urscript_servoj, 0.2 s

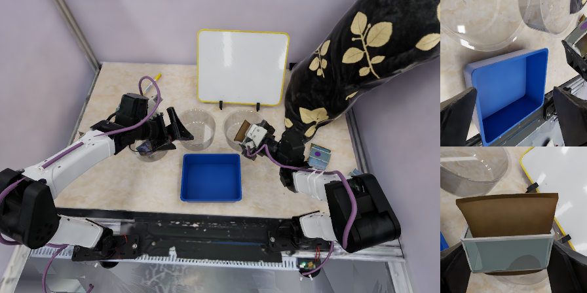R joints 12 75 17 46 -32 -36, 327 -159 126, 69 70 -19, 69 -56 46, 74. L joints -25 84 57 -20 24 -42, 299 64 155, 39 -64 -66, -4 -73 68, 87. Camera -123 -47 864, 49 -2 -87, -5 -100 0
servoj([0.2134, 1.3112, 0.2974, 0.7949, -0.5629, -0.6226]) # right
rq_move(38) # right
servoj([-0.4366, 1.4655, 1.0005, -0.3403, 0.4196, -0.7313]) # left
rq_move(2) # left

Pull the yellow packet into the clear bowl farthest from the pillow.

servoj([0.1918, 1.3397, 0.2713, 0.9237, -0.6716, -0.8697]) # right
rq_move(156) # right
servoj([-0.5280, 1.4571, 0.9994, -0.2376, 0.3477, -1.0825]) # left
rq_move(1) # left
